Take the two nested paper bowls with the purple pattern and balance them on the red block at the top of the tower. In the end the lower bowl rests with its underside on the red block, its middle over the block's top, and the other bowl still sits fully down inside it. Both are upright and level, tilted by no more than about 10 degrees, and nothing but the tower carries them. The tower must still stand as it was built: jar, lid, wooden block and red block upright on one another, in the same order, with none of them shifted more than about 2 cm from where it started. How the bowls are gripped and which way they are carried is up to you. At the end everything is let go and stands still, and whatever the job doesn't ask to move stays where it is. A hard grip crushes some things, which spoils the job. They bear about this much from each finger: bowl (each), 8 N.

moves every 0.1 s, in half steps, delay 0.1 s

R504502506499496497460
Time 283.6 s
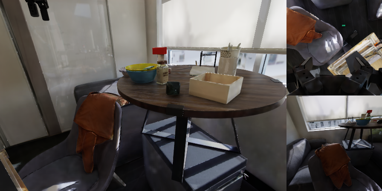C522 R412478388498600500526500403085

R508506511498490495460
R517514526496478489460
R523520535494470484462
R533530551492458479478
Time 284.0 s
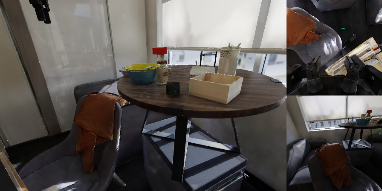C522 R415480392504600498536497407043

R537536557491454476488
R545544568490444471500
R549548574489438468500
R554556581487430463500
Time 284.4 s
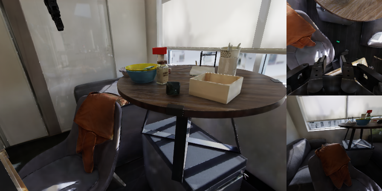C522 R424486404524597498562483424030

R556560587487428463500
R558566587486426460500
R560568588486426460500
R559574586484424459500
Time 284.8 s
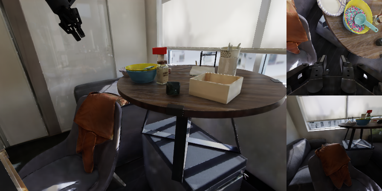C522 R435496420547588507582460460030

R559578586484424459500
R557582580485426462500
R554584577487430463500
R548584567487436467500
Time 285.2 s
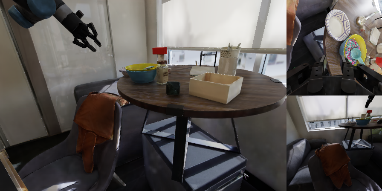C522 R446509436561575525578437502030

R545584559487440467500
R539580548489448472500
R537578540490454475500
R527568528493466483500
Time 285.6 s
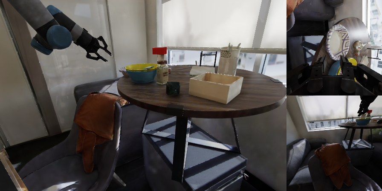C522 R454522446563565542558425530030

R523560522493472486500
R515542511496484494500
R510532507497492496500
R504518502
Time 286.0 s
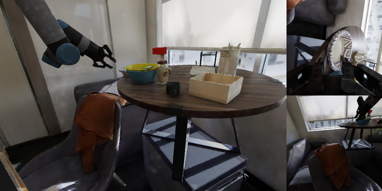C522 R457530449561563549549422539030

R503512499
R499506497
R499504497
R498504499
R498504499
R498504499
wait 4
R509508500
R517514501
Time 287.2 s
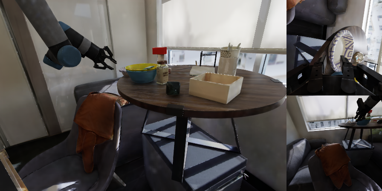C522 R457531449561563548549422539030

R532528507
R541536511
R548544521500500500491
R546544524500500500491
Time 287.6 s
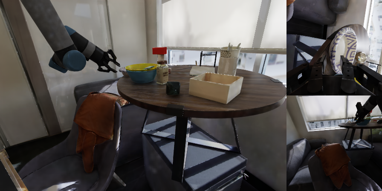C522 R463537451561563548549422539030

R535534523500500500492
R527524517
R515510510
R509504504
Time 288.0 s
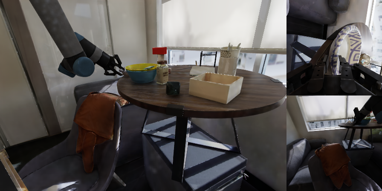C522 R468543454561563548549423540022

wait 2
R504498500
hold
R504500502
R504502502
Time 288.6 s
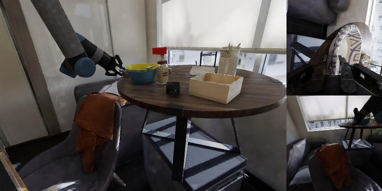C522 R469543454561563548549422539022

R504504502
R502502501
R503502504
R503502504
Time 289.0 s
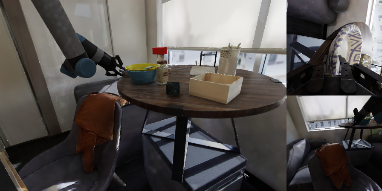C522 R469543455561563548549422539022

R505504504
R504504502
R504502502
R504502502
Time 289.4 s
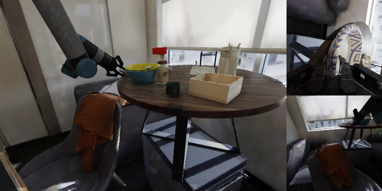C522 R470544455561563548549422539022

R503504504
R503504504
R503504504
R503502504
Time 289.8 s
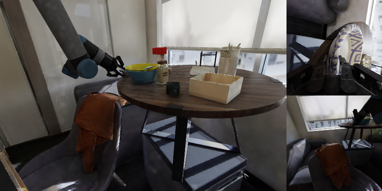C522 R470544456561563548549422539022

R503504504
R502504501
R502504501
R504504502
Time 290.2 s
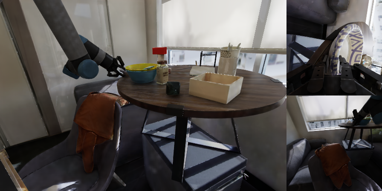C522 R471545456561563548549422539022

R503504504
R500500500
R500500500
hold
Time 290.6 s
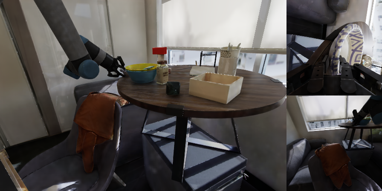C522 R471545456561563548549422539022

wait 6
R500500500500500500495
R500500500500500500495
R500500500500500500495
hold
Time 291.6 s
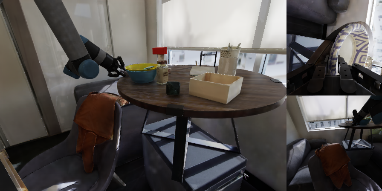C522 R471545456561563548549422539017

R498494504
R497490505
R496476514
R495468520
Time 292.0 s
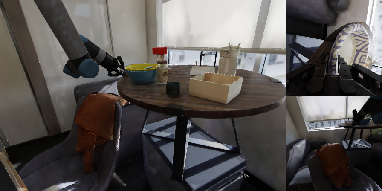C522 R471544457560564548550423540016

R492454525
R493452523
R493448519
R496450514
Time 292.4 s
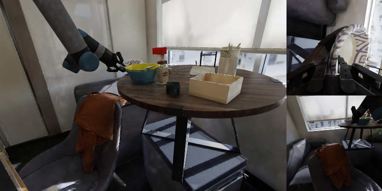C522 R470537460560564548550423540016

R498458508
R499468506
R500480504
R500488504
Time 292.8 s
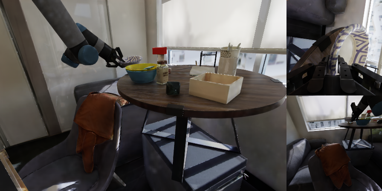C522 R469532461560564548550423540016

R501492503
R501492503
R501494503
R501494503
R501494503
R499496502
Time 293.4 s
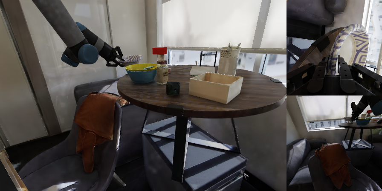C522 R469531461561563548549423540016

hold
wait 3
R500490500
R500482500
R501460498
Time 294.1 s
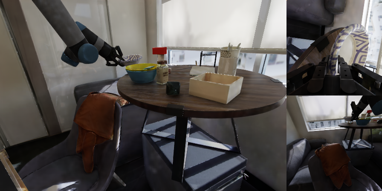C522 R469530462561563548549422539016

R504446497
R508422488
R513412482
R524398467
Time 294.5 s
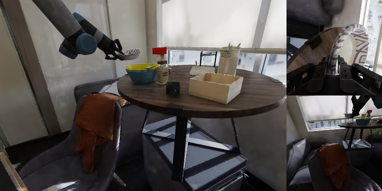C522 R470517460561563548549422539016

R531396457
R546398436
R554404424
R567420406
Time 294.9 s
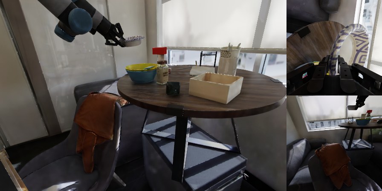C522 R477499451561563548549422539016

R570430398
R577448390
R577458390
R577474390
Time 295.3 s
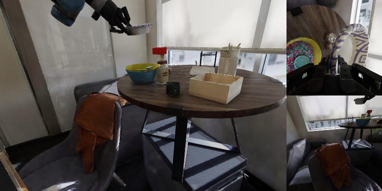C522 R490487432561563548549422539016

R573482393
R566490403
R561494409
R551498425
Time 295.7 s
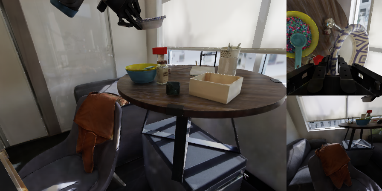C522 R502484415561563548549422539016

R544498435
R530500455
R523500466
R511500485
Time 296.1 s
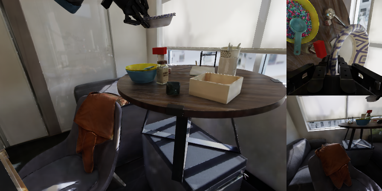C522 R508484406561563548549422539016

R506500492
R504502497
R502502496
R502502496
R502504496
R501504498
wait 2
R502510501
R502516501498500504500
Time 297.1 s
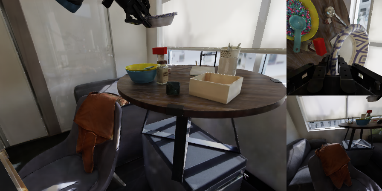C522 R509484405561563548549422539016

R502532501497500507500
R502542501494500508500
R501554503493500510500
R501556503490500511500
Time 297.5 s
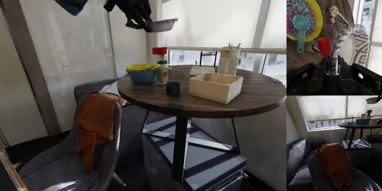C522 R510491405558567546553426541016

R500554504490500511500
R500550504491500509500
R500540504495500506500
R501532503497500505500
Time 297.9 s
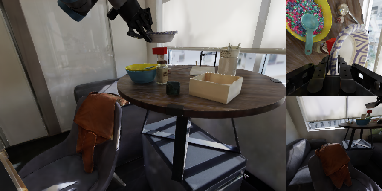C522 R510500405554573543557431545016

R501520503
R498514504
R498510504
R498512504
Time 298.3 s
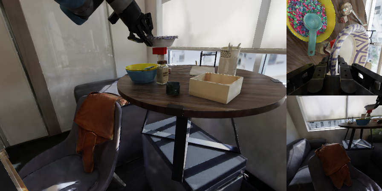C522 R510502405553573542558432545016

R499508502
R499506502
R497502501
R499502502
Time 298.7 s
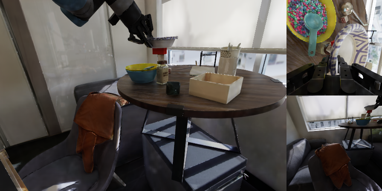C522 R510503405553573542558432545016

hold
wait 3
R499500502498500499518
R499502502498500499518
R493492497500500500517
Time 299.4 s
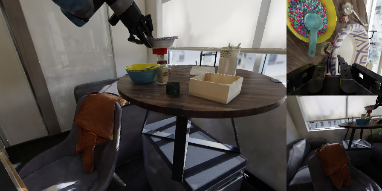C522 R510504405553574542558432546030

R489484490
R475464482
R470452475
R464434469
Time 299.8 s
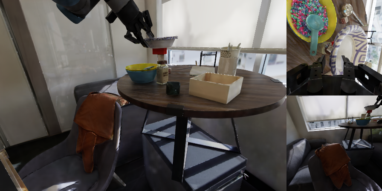C522 R506499403553574542558432545034

R463430467
R465428470
R469432472
R480446482
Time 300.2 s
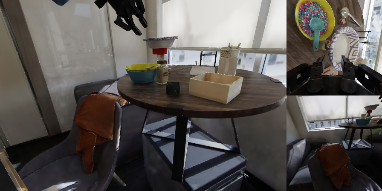C522 R500487398553574542558432545034

R486458487
R496478494
R498488495
R502496496
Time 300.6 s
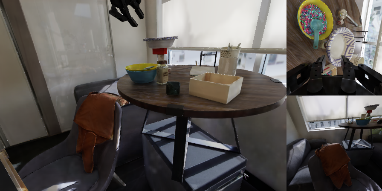C522 R498482397553574542558432545034

R502496496
R502496496
R501496498
hold
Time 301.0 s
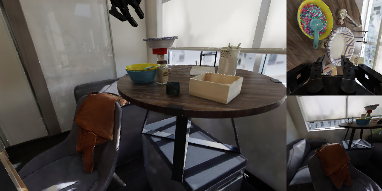C522 R498482396553574542558432545034

hold
hold
hold
hold
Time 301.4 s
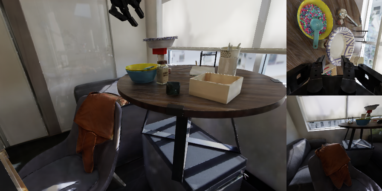C522 R498482396553574542558432545034

hold
hold
hold
hold
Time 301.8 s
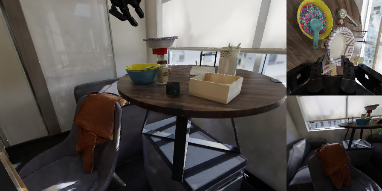C522 R498482396553574542558432545034

done
